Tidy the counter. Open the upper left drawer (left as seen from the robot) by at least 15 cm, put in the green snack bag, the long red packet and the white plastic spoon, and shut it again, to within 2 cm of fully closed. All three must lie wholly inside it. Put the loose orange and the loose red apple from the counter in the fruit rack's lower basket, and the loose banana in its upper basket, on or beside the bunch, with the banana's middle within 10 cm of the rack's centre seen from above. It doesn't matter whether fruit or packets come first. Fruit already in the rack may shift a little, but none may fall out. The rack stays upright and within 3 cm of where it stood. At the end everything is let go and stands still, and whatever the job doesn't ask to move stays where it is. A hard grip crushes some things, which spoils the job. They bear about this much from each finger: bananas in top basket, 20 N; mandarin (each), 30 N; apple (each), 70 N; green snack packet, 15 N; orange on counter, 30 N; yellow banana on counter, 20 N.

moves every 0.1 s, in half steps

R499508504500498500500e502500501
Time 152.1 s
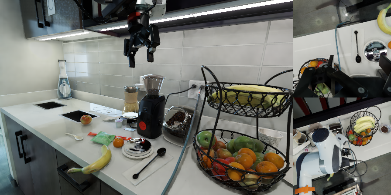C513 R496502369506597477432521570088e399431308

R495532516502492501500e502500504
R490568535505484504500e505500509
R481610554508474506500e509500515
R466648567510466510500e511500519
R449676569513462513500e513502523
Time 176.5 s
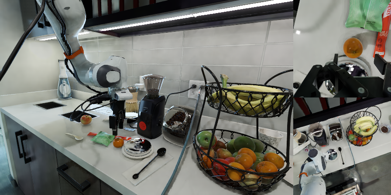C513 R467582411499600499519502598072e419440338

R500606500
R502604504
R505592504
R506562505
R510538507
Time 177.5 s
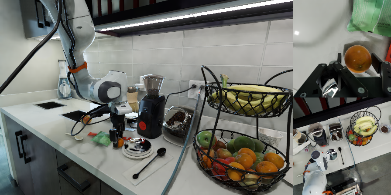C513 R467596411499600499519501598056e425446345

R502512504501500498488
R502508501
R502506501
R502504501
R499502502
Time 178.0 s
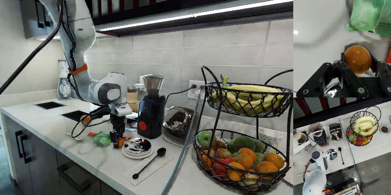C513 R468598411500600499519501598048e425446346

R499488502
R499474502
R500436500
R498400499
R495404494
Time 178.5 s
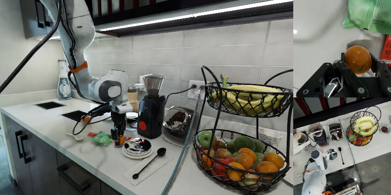C513 R469593413501600500519500598048e424445345

R490422490
R485450486
R479472484
R478482483498500506500
R479482484
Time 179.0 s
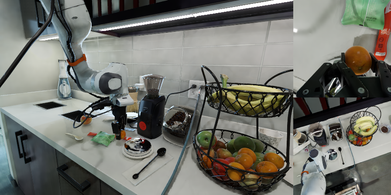C513 R470588413501600500519500598048e421442341

R481482485
R487482490
R493486492
R499492494
R502500497
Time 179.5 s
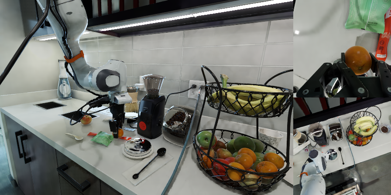C513 R467585411499600500519501598048e419441339

R504504498
R502506501
R502504504
R501504506
R502504504
R502504504
R504504505
R504504505
R504504505
R528490494503508492500
R553478483505516486500
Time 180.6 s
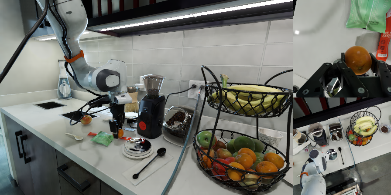C513 R468585411500600500520500598048e419440338

R576464473509524479500
R588452464508526476500
R586444457508526473500
R580440455509526472500
R552454465507520478500
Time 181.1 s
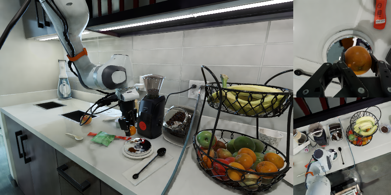C513 R485578406513599504534492594048e419439334

R560446458507522475500
R576436450508528470500
R593424445508532466500
R595420442510532465500
R590418446511532466500
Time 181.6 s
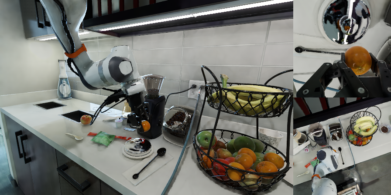C513 R502567397531595503548482586048e417436329

R586420447511530466500
R581430454509528469500
R580438458508526470500
R581444464509524472500
R565456474507518478500
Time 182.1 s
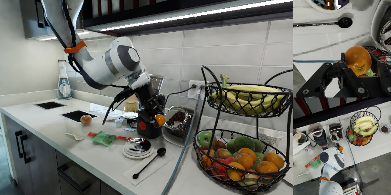C513 R518557387547588499558469575048e416435324

R568466474505518476500
R574472473504520475500
R584478469504522472500
R572486475503518477500
R561496484501512483500
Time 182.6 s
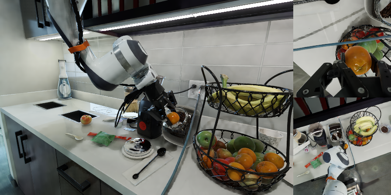C513 R530552381558581495562459567048e418436324

R547500491500508487500
R550502491499510484500
R559502485501512483500
R577508479500514480500
R592514475499514479500
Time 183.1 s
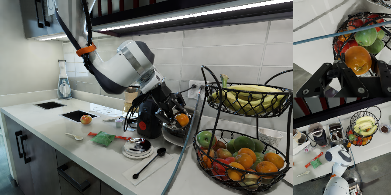C513 R539552376564576491564454562048e422438326

R590516478497514480500
R591528487499510484500
R592536495500506487500
R594546502499502492500
R598556507500498493500
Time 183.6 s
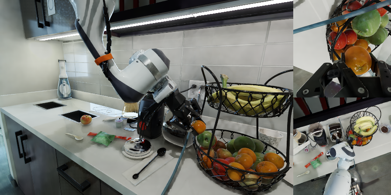C513 R553557371568572484566451557048e431443333

R577546511501496496500
R577550514501494496500
R577550514502494497500
R566540516502494497500
R565540514502496497500e544554544
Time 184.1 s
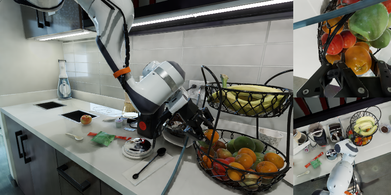C513 R565565370568571484565451557048e440451339

R560538514504496498500e538554542
R556536516502494497500
R549532518501494498500
R538524519500492497500
R533518520501492498500
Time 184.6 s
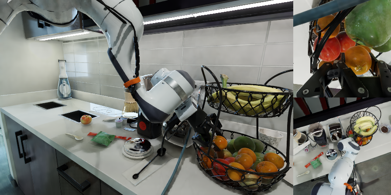C513 R572570370569571484565450556048e446458343

R529514518501492498500
R527514514501494498500
R526514512501494498500e512528524
R526516512500494500500e510530526
R526516512500494500500
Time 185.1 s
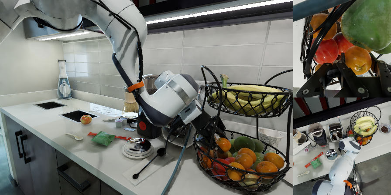C513 R576572370568571484566449556048e448461345

R521512516498492499500
R515508517500492497500
R511504516500492497500
R509502515500494497512
R508502516500494497512
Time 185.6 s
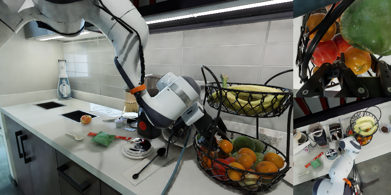C513 R577574370569571484565450557054e449463346

R506502515501494498510
R505502514
R502504507
R500504503
hold
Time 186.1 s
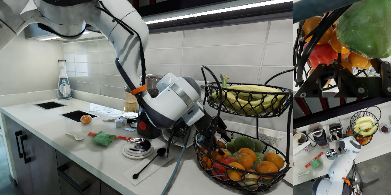C513 R578574372570571486563449558060e449464347

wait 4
R493492500
R483486499
R474482500
R467476500
R430454499
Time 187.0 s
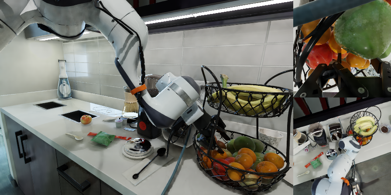C513 R578573373570570487563449559060e448464348

R396432498e411414487
R364412496e386392471
R344404496
R369432490
R378446482500504507500
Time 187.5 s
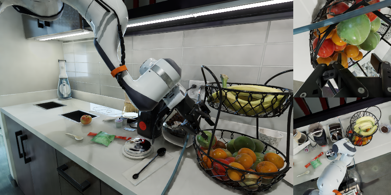C513 R562559377571569488561447559060e433451346

R385456479500504507500
R389458483498502506500
R385462495498498509500
R381466504500496510500
R395474502498496509500
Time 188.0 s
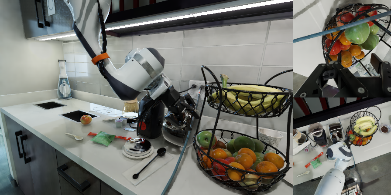C513 R547553379569572490563448558060e424442338

R405480502497496510500
R416484501497494510500
R409488510496492512500
R397490519497492513500
R386490526498492516500
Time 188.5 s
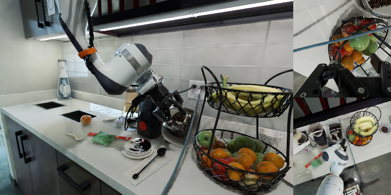C513 R535552385566575494563451560060e419438331

R405490515497494513500
R405492515496492512500
R404494517495490514500
R395496525495490516500
R414496517495492514500
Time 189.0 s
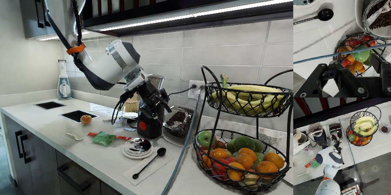C513 R521552393561580498562454564060e415436327

R422496513494492511500
R428498508493492510500
R419502516493490512528
R406504526492490514528
R398504535491488515525
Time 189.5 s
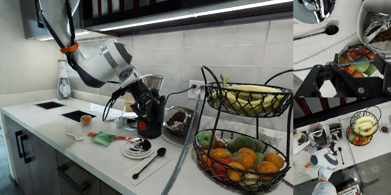C513 R511553400556583500561458567075e413435326

R415502523490490513516
R415502523490490513508
R415502523490488513500
R405504528491486515500
R419502516491490511500
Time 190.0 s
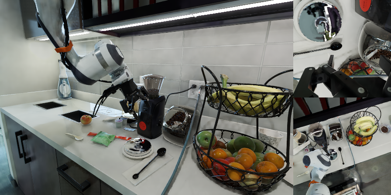C513 R498555410550587502559464572088e411435328

R418502518491490511500
R416502521490488513500
R408504528491486515500
R423502519490490513500
R421502520490488513500
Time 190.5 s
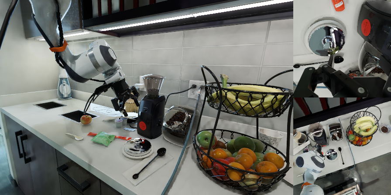C513 R485557418544590505556469577088e409435329

R420502525490488513500
R414504533490486513500
R430502525490490510500
R432504529490490510500
R432506533489488511500
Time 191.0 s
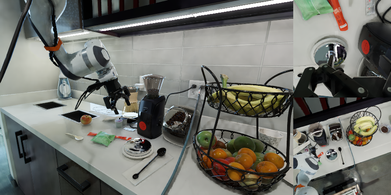C513 R473558426537593507553473581088e407435331

R424510540487486513500
R437510532487488510500
R433510534488488509500
R431512538487488510500
R423512541487486513500
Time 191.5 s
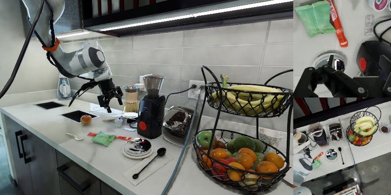C513 R461560434531595507548478585088e405436335

R437510532489490511500
R436510534489488511500
R432510536489488511500
R421512543487486513500
R434510533488488509500
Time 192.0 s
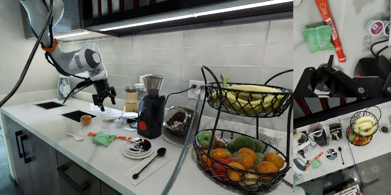C513 R449562443524597508543482588088e404438340

R432510533487488510500
R429512536489486511500
R420512542487486513500
R434508533489488511500
R433510534489488511500
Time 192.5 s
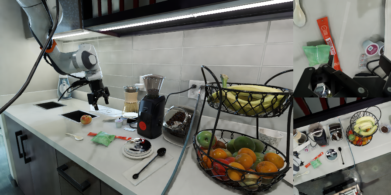C513 R437564452518598507538486591088e402441346

R429510536487486513500
R421512543487486513500
R433508534489488511500
R429510536489488511500
R428510538489486514500
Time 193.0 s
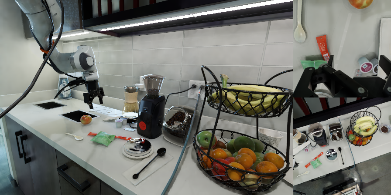C513 R425565461511599506533490594088e401444352

R419510543489484514500
R433508534489488511500
R432514536489488511500
R428520538489486511500
R425522541489486511500
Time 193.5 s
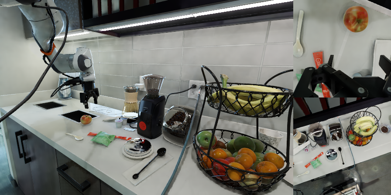C513 R414568469505600505526493596088e400449359

R442518526490488510500
R450518522488490509500
R457520517490492507500
R465512509491494505500
R464514508491494505500
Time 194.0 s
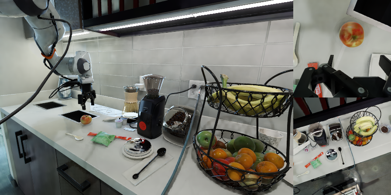C513 R407572475503600504523495597088e399453364

R465512506491494505500
R466512504491494505500
R468510503491494505500
R469508501491494505500
R470508500491494505500
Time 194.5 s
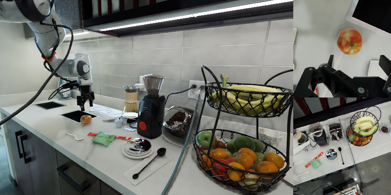C513 R404575478502600503521496598088e399456368

R470506500491494505500
R471506498491494505500
R475504496492496504500
R479500494492496504500
R482496491492496504500
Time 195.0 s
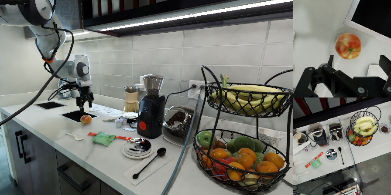C513 R402577479501600503520497598088e398458369

R483494489492498504500
R484494488492498504500
R485494486492498504500
R486494489493498502500
R490496493
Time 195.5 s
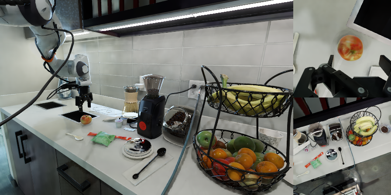C513 R400577478500600500519500598088e398458369

R496498495
hold
hold
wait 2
R504530498
R507560498
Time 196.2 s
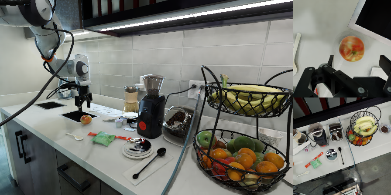C513 R400578477500600499519501598088e398459370

R506564499
R506580502
R505586506
R505570506
R504558508
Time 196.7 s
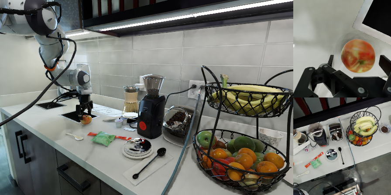C513 R400592476500600497519503598088e399464374

R503548510
R501528511506498499500
R501516511506498499500
R500506513506498499500
R500500513506498499500
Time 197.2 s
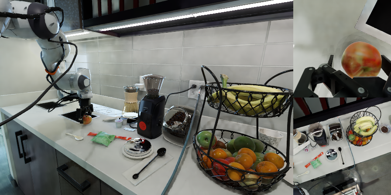C513 R401596475499600497519503598088e399467376

R500500513506500499460
R500502513506500499460
R501502508506500499460
R501502506503500500460
R502504501501500498460
